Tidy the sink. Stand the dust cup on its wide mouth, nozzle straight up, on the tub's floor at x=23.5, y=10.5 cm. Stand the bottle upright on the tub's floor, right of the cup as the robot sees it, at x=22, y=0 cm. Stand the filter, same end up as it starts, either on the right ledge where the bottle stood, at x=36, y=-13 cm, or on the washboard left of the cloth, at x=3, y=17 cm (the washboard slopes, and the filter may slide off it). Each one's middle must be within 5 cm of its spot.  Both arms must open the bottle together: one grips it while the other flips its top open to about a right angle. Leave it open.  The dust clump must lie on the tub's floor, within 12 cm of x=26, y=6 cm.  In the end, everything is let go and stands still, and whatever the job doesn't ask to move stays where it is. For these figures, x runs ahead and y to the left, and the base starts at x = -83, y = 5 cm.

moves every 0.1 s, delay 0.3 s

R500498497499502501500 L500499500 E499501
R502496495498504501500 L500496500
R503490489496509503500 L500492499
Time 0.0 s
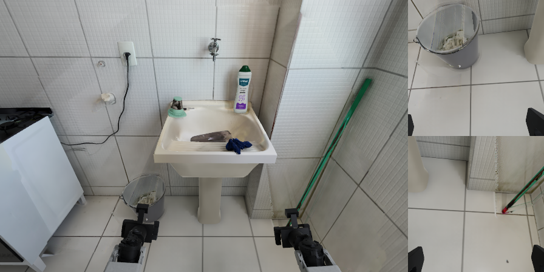C532 R588688362509562578599487500089e578658211 L436683365489558581599517502089e448658212 E500533

R503488483495514506500 L501488498
R502484479494517507500 L502486498
R497484478493517508500 L501487497
R497483478493517508500 L501486497
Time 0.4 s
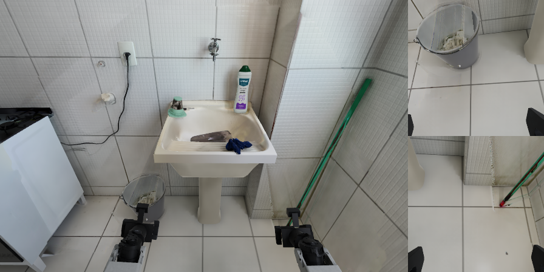C532 R589685359514565575599488492089e574658210 L437682365489558581599517502090e448658212 E500533

R500482479493517508500e562499497 L501486497
R510477473490517506500e573499498 L501485497
R517471466488520505500e552498499 L501484496
R509457464493516505500e530489492 L503476495499503500500
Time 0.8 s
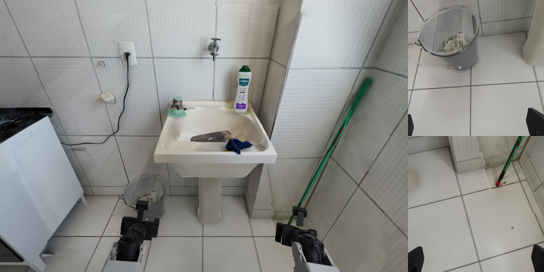C532 R586679352521571567596499472089e562658210 L438677364489558581599517502090e448658212 E500533

R500463472492510505500e516480493 L502481495499503500500e493481496
R499458476498506503500e502475487 L502473496500504501500
R503471487498503500500 L500481497
R502484494496501500500 L499488498
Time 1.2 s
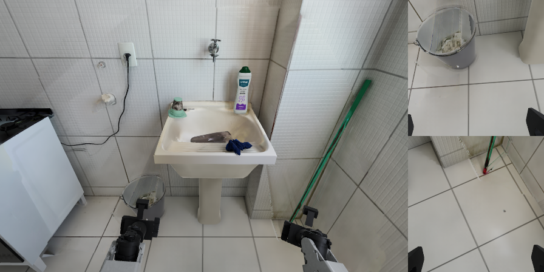C532 R592674346528576559590500457089e575658209 L439674362490559580599516500090e447658211 E500533

R502472492499500500500 L503473495498504500500
R503472493497501500500 L505478494497504499500
R503457489502500500500 L504461494498506500500
R504470492497501500500 L501472497499504501500
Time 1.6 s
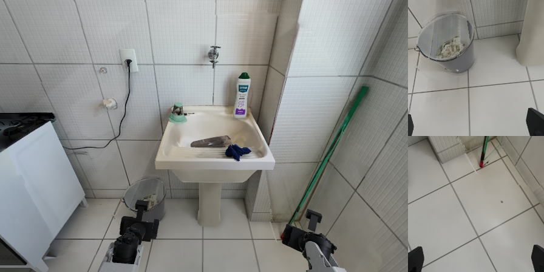C533 R591670340528579554588501452089e575656206 L440674362494560580599516496090e445655210 E500533

R505460488501500499500 L502463494498507500500
R503471492496501499500 L502472495499505500500
R504460488501500499500 L504464492497506500500
R504471491499500500500 L502472495499504501500
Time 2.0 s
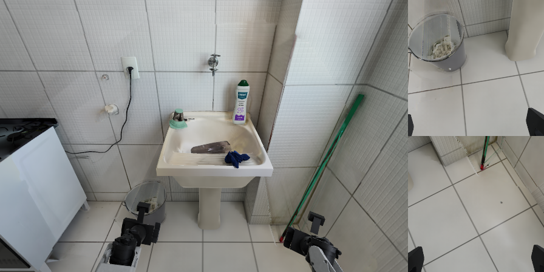C532 R589669341527578556589503454089e576657207 L441675361499562578599514491090e442656210 E500533

R504482494496501500500 L501483498
R505471492499501499500 L502472495499505500500
R504472493497501500500 L503479493497504500500
R505456489502500499500 L504461493498506500500
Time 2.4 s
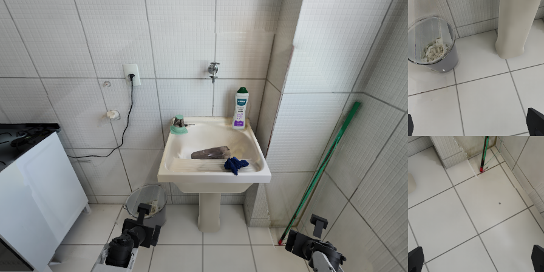C532 R591667335528578556588502453089e577655200 L445674358506564577598512482090e437653208 E500533

R505470492497501499500 L501471497499504501500
R505461488501500499500 L504463494497507500500e477460500
R504470492497501500500 L502472496499505500500
R505459489501500500500 L502463494498507500500
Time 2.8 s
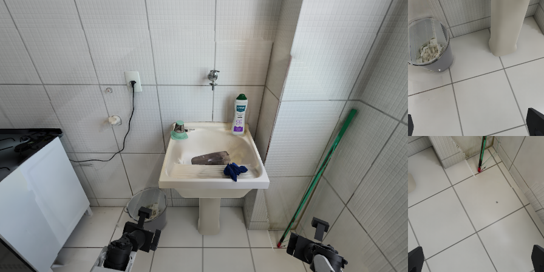C533 R589671331528578555588502452089e573659197 L444681355512566574596510475090e430656207 E500533

R504471492499500500500 L500471496499504501500
R504482494496501499500 L499483498
R504470492499501499500 L503471496499504500500
R503472493497501499500 L504477494498504500500
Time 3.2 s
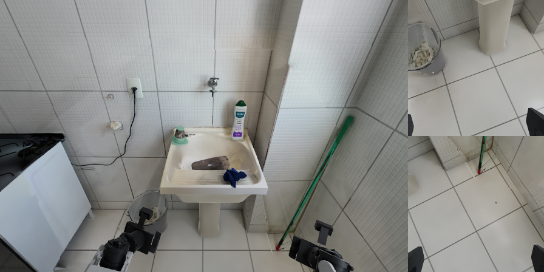C532 R589662332528578556588503453089e573650198 L445672356519568570594508467090e423646210 E500533

R503457489501500500500 L504462493498507500500
R504471491497500500500 L501472496499505501500e484460501
R505460487500500499500 L501464494497507501500e477457503
R504470492497501499500 L501471497499504501500
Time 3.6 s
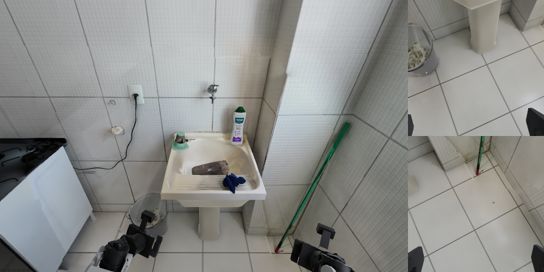C532 R590667327528579555588502452089e574653193 L447679351524570567592506462090e421649207 E500533

R504459488501500499500 L502462495498506500500
R504470492497501500500 L502470497499504500500
R505464490497499499500 L505465494498507500500
R504459489498497499500 L505454493497509500500
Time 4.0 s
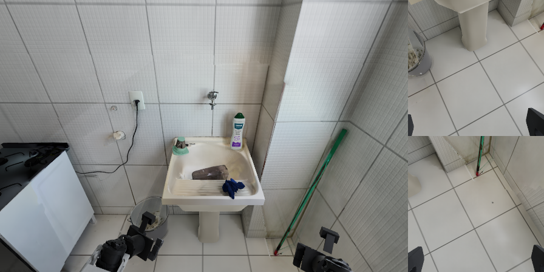C533 R592666325528578555588502453089e578653191 L451679350529572563589504455090e417646209 E500533

R505464490500493498500 L503455493496512501500e461455515
R504476493502490498500 L499461498498512503500e459463519
R506489497502491498500 L495474501499510505500
R505499497504489497500 L496485501497512506500
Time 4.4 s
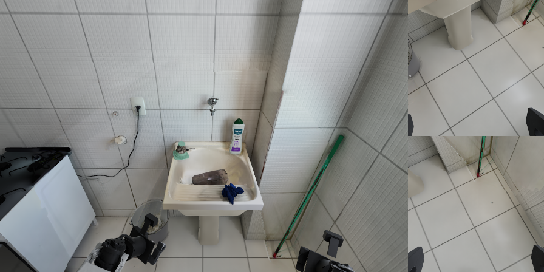C532 R588669320527578556589503454089e575657186 L450684345536574556585499447090e408649208 E500533

R503501499506485498500 L498489501496515507500
R504503498507481496500e586457482 L497489501496518508500
R506503497508479495500e595447486 L489485507497517509500
R505503499509476496500e596440490 L487484509498516509500
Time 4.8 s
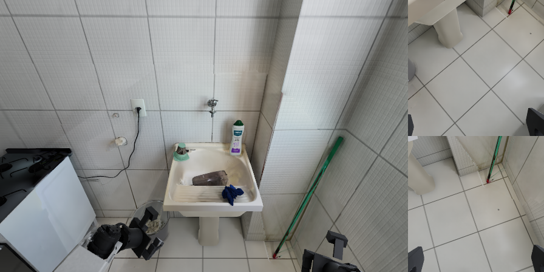C532 R592663319516575564595505470089e598649181 L456672342543578545573499432090e399636215 E500533

R501505498510473496500e593435493 L491484509498516508500e474463535
R503505497508477496500e577443496 L495488506499511505500e484473523
R503505497508476496500e570443498 L494489506499511505500
R502505497508476496500e563444500 L494490505498513506500
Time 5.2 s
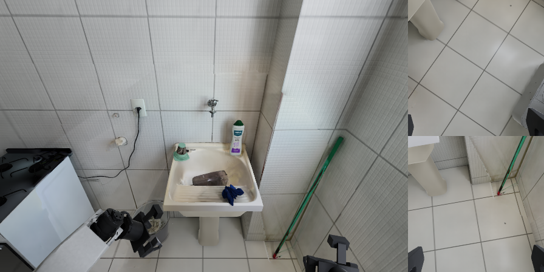C532 R593663319506569572599505486089e619639177 L456669342544585528555499416090e388625227 E500533

R503505497507480496500e549454502 L495491504499511506500
R504504497505485496500e535464502 L495488508501507504500
R505503497502492497500 L496492506501503502500
R504500499 L498498501
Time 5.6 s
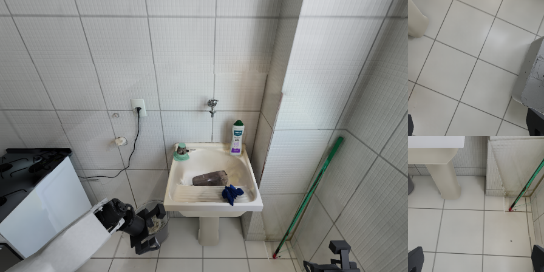C532 R592663319493563577600504505089e635627176 L456668341543589517541497409090e383618235 E500533

R502499501
R502499501
R502499501
R502499501
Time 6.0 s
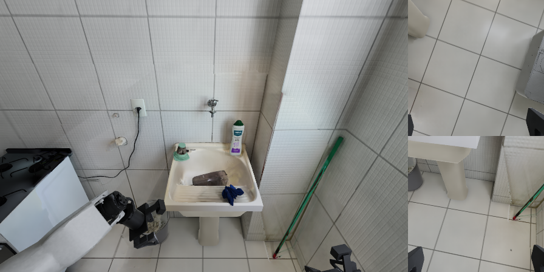C532 R593665318484560578598501519089e645618177 L455665343542590515536499407090e382615239 E500533

R502499501
R501498501
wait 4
B505501500
B510501500
B515502500
B518503500
B519504500
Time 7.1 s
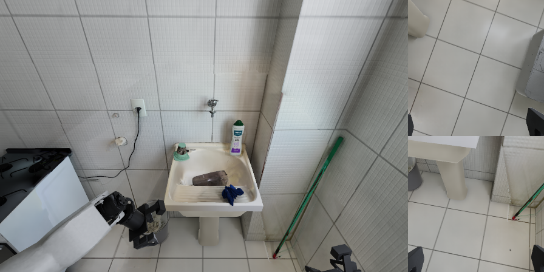C532 R593665318484560578598501519089e645618177 L455665343541590515536499407090e382615240 E500533

B520504500
B520504500
B520504500
B520505500
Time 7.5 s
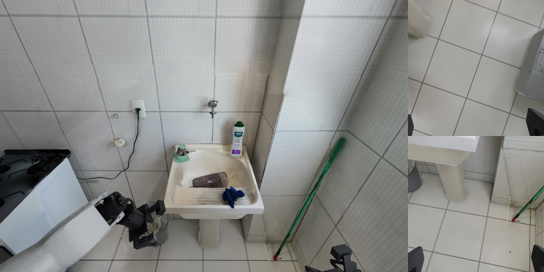C533 R594666318485560578598501519089e645619176 L457666343541590515535499406090e383616239 E500533

B520505499
B520505500
B520504500
B520504500
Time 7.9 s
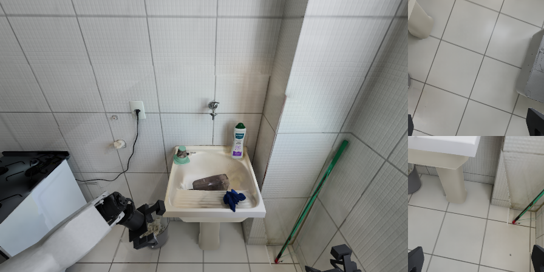C532 R597662318483560578598501520089e651615177 L459662341541590516537499407090e387612236 E500533

B519504500
B519504500
B519505500
B520505500
